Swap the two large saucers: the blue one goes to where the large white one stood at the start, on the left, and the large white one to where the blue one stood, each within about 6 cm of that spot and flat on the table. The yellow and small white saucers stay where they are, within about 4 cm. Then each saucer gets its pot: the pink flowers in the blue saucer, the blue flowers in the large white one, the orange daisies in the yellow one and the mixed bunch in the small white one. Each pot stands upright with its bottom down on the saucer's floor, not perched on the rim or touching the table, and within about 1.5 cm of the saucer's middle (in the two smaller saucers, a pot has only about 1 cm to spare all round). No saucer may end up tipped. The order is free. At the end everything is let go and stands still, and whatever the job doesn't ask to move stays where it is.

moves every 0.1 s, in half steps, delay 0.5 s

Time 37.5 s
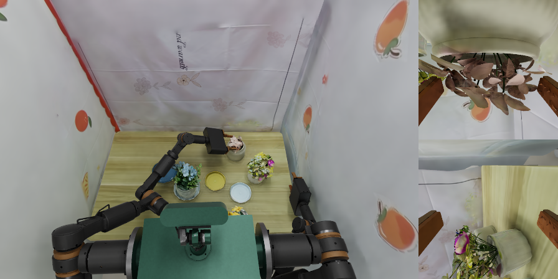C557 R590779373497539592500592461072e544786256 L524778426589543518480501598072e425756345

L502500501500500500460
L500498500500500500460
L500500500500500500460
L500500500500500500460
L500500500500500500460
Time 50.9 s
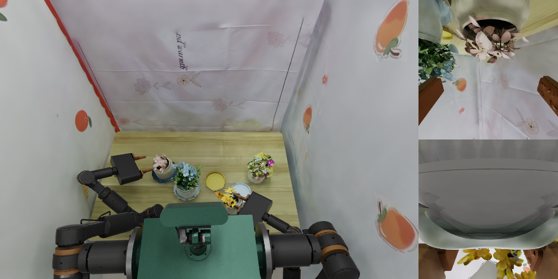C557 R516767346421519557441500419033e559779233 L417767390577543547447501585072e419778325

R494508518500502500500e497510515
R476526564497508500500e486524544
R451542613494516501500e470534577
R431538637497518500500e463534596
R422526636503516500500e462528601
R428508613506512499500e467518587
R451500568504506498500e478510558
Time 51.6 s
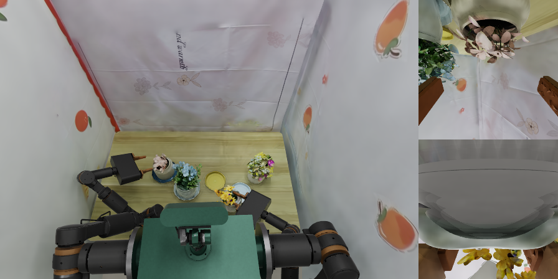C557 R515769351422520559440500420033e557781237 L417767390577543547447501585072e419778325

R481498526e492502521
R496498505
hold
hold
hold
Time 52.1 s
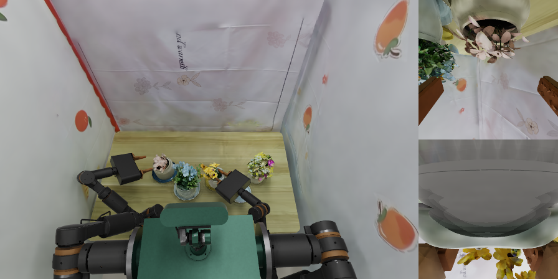C557 R498776383431520570429500430033e549788258 L417767390577543547447501585072e419778325

R500512500
R500524500
R501530498
R501528498
R502526501
R502520501
R500514500
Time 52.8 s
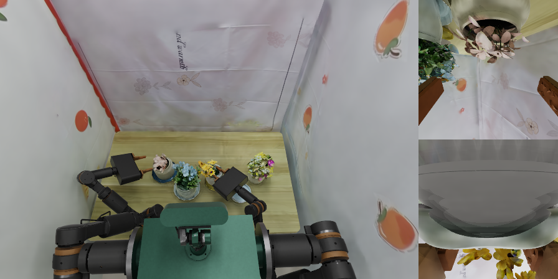C557 R496777385432519570428501430033e549788261 L417767390577543547447501585072e419778325

R500510500
R500508500
R500504500500500500514
R500502500500500500511
R500500500500500500505
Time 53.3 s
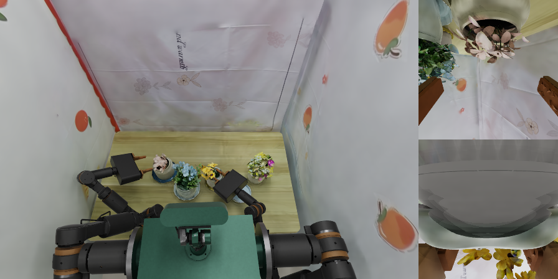C557 R496784385432519570428500430033e552789259 L417767390577543547447501585072e419778325

hold
hold
hold
R507498490
R516496482
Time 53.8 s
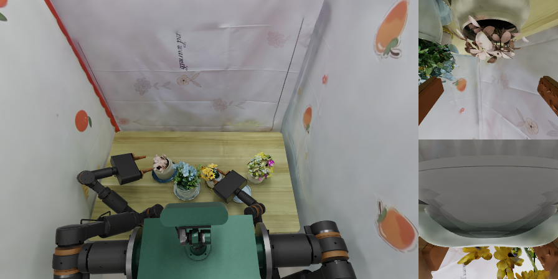C557 R496785385432519570428501430045e553790259 L417767390577543547447501585072e419778325

R520496480
R518494481
R518494481
R516496484
R516496484
R517496483
R518496481
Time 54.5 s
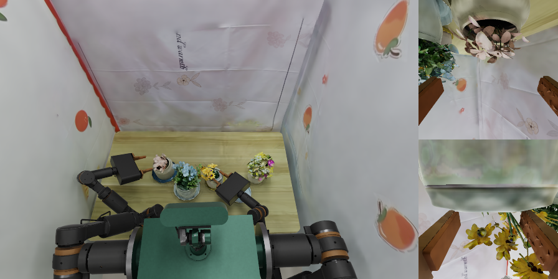C557 R500784382432519571428500430045e555789256 L417767390577543547447501585072e419778325

R517494483
R514496483
R513496485
R510498490
R513484489500500500511
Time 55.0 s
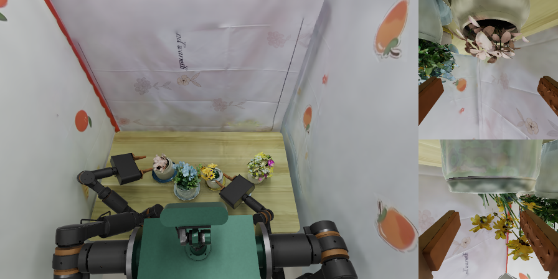C557 R504782377432519571428500430045e558789251 L417767390577543547447501585072e419778325

R516472484500500500511
R517468483
R517468483
R510480490
R502494497
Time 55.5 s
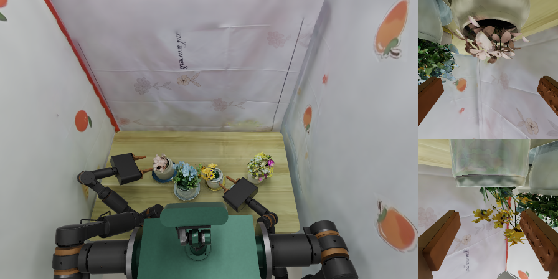C557 R508781373432519570428501430048e560788248 L417767390577543547447501585072e419778325

hold
hold
hold
R508506503497502500500e504500498
R529518511494512501500e511500491
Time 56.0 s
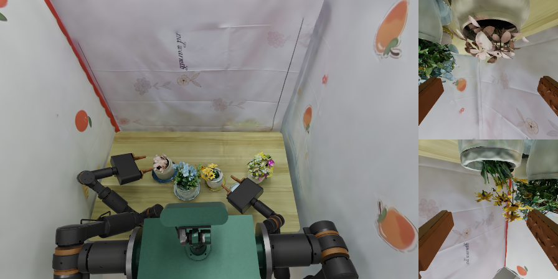C557 R512774370432519571428501430055e560787245 L417767390577543547447501585072e419778325

R556532518491522499500e520498482
R575542519488528496500e529496477
R591540521491534496500e534494473
R600534515495536496500e541492468
R600522508500534497500e542490466
R592510502502528497500e542488469
R577498499507522497500e540488472
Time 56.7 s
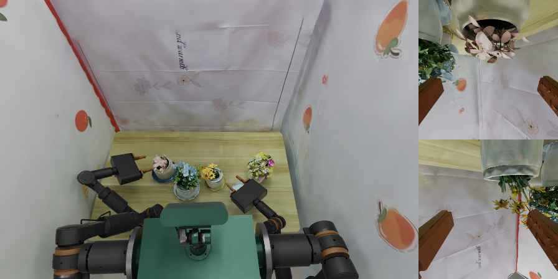C557 R523780373443524579418497442055e564786242 L417767390577543547447501585072e419778325

R561490494508518499500e537486472
R540490492508512499500e532488476
R525490493508506499500e524490483
R512494494e515494489
R505498496e505498496
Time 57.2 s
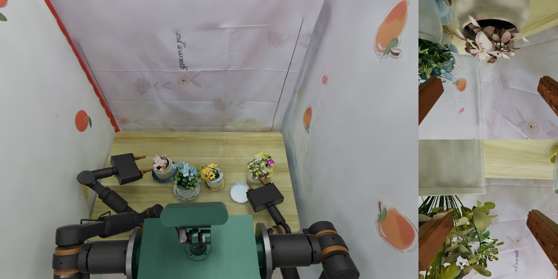C557 R547784376468525592405498468055e574784235 L417767390577543547447501585072e419778325

hold
hold
hold
hold
R499504512
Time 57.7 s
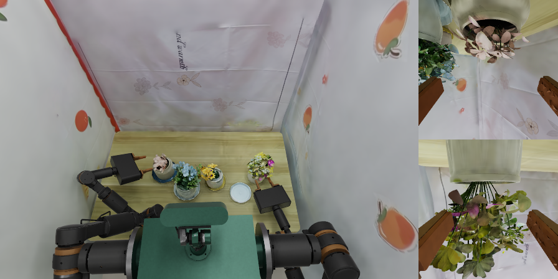C557 R555782375476519595403500475055e580782230 L417767390577543547447501585072e419778325

R495506524
R497504525
R497504525
R494504525
R493502527
R493504527
R495502521
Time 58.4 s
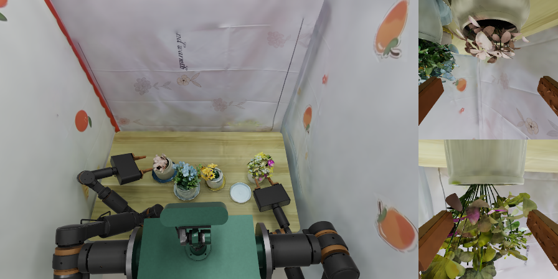C557 R555782378476519595403500475055e580784234 L417767390577543547447501585072e419778325

R495502521
R494504525
R495504528
R495504528
R495502521
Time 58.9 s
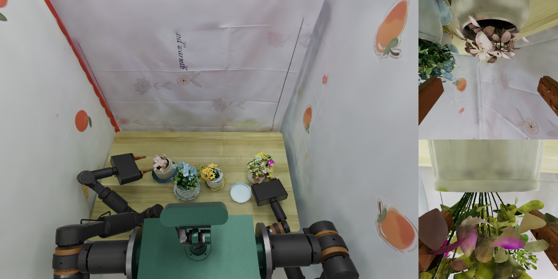C557 R553784384476519595403501475055e579788241 L417767390577543547447501585072e419778325

R497506515500500500495
R496512512500500500495
R498508506500500500489
R500500503500500500489
R500498500500500500489
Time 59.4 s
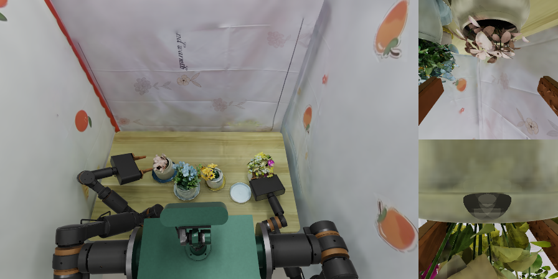C557 R552785391476519595403501475055e578791247 L417767390577543547447501585072e419778325

R500500500500500500489
R500502500500500500489
R500500500500500500489
R500500500500500500489
R500500500502500501495
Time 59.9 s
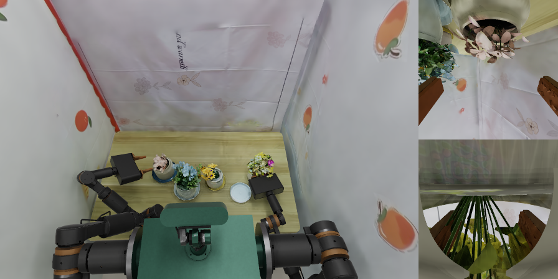C557 R551787393476519595403501475038e578792250 L417767390577543547447501585072e419778325

R500500500500500500495
R500484500500500500495
R500468500500500500505
R500448500
R500434500
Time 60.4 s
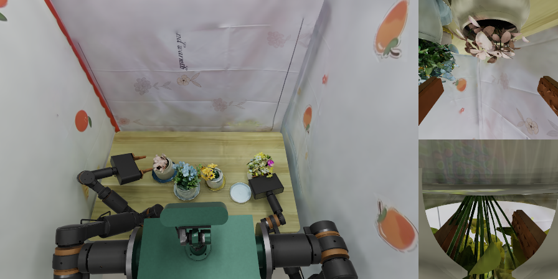C557 R551787393476519595403501475033e578792250 L417767390577543547447501585072e419778325

R499460502
R499488502
hold
hold
hold
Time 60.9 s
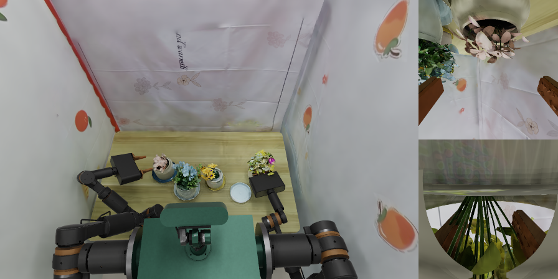C557 R552777393476521595403500476033e578793252 L417767390577543547447501585072e419778325

R473504473501494498500e504490471
R411514411501482498500e519464415
R367514363500472500500e529442381
R392508380496474502500e523446406
R455506446496488502500e509474460
R493502490
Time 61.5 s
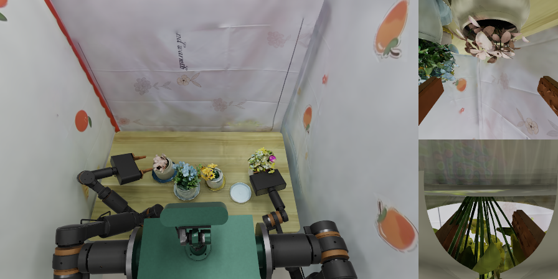C557 R550776392475520595403500475033e579793252 L417767390577543547447501585072e419778325

hold
hold
hold
R500512500
R500524500
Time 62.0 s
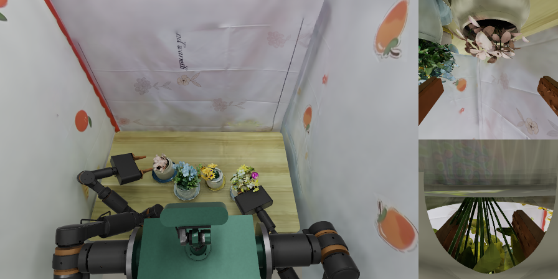C557 R529777369460519589409500459033e583784234 L417767390577543547447501585072e419778325

R500528500
R500528500
R500526500
R500520500
R500516500
R500512500
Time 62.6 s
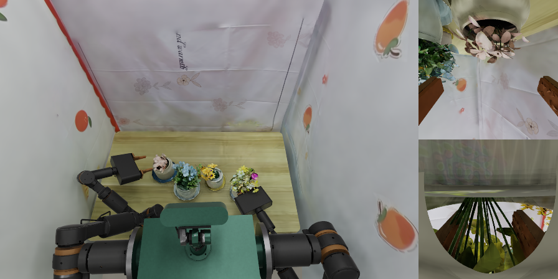C557 R529781369460519589409501459033e583783233 L417767390577543547447501585072e419778325

R500508500
R500504500500500500514
R501500498500500500512
R501500498500500500505
hold
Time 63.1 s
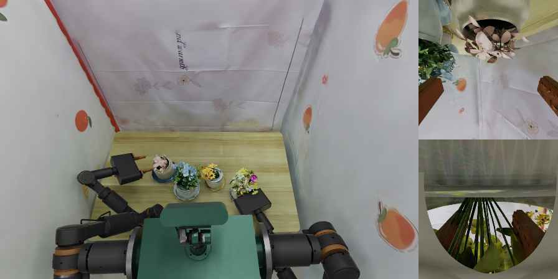C557 R529786369460519589409501459033e582782232 L417767390577543547447501585072e419778325

hold
hold
R504498491
R510496480
R511494474
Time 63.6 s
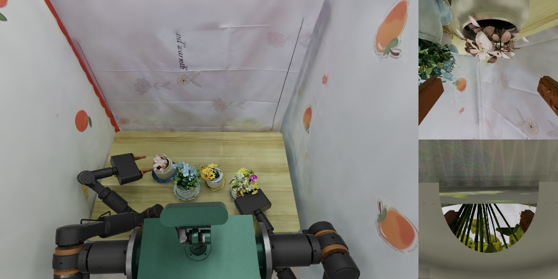C557 R529786369460519590409500459045e582781230 L417767390577543547447501585072e419778325

R511494474
R510496475
R508498481
R510498480
R510494475
R510496475
R511496478
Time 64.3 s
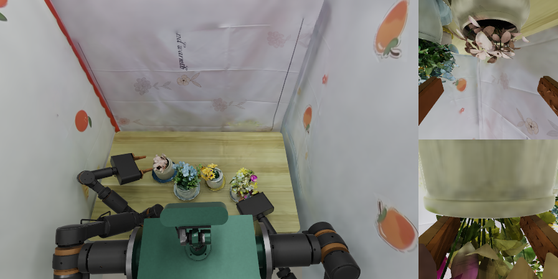C557 R531785363460519590409500459045e583777225 L417767390577543547447501585072e419778325

R510496480
R508498481
R505500486
R506486485500500500511
R510472480500500500511
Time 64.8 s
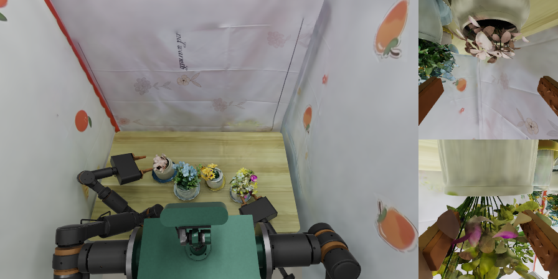C557 R534783358460519590409500459045e585771219 L417767390577543547447501585072e419778325

R510468475
R510468475
R505484486
hold
hold
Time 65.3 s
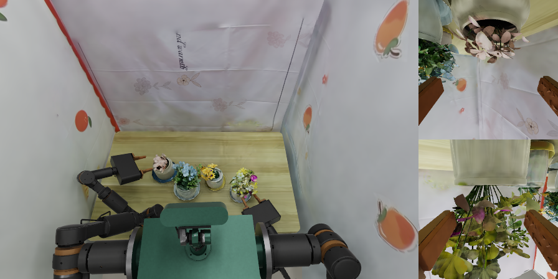C557 R536781353460519590409500459053e586766214 L417767390577543547447501585072e419778325

hold
R502498494
R505498489
R507498487
R505498489
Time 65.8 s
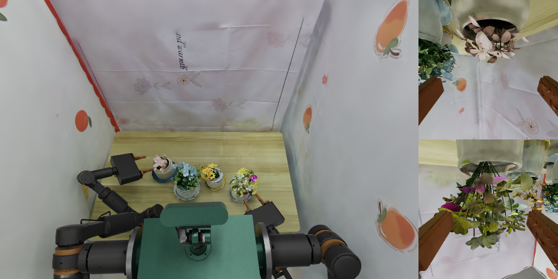C557 R538776350460519590409500459055e588760210 L417767390577543547447501585072e419778325

R505498489
R504500491
R503500492
R503498492
R503500492
R502500494
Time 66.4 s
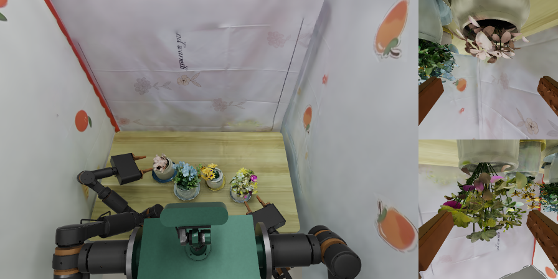C557 R539775347460519590409500459055e588756207 L417767390577543547447501585072e419778325

R504498495
R504498495
R502500497
R501500496
R502500494
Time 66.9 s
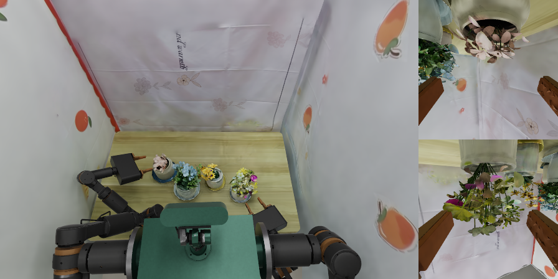C557 R539775345460519590409500459055e588753205 L417767390577543547447501585072e419778325

R504500495
R502500497
R501498496
R501498496
R502500497
